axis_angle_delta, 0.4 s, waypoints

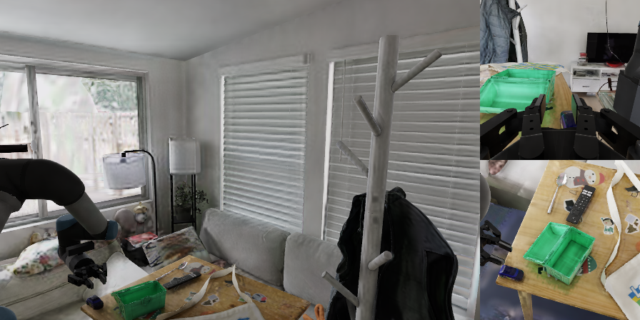R 324 311 65, 3 -99 -10, -100 -3 -1, 34. Camera -35 -736 632, 70 70 -14, 71 -71 1

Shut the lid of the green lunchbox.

position: 3.7 -1.5 1.3; rotation: 0.64 -0.01 -0.76 11.5; gripper: 2.4
